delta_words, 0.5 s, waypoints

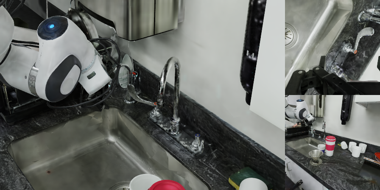R -94 645 1035, 29 80 53, 22 -59 78, 86. Camera 830, 0 53 85, 100 0 0

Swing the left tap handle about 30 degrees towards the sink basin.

R left 15 down 6 away 37 tipaway 7 cw 4 tipleft 4
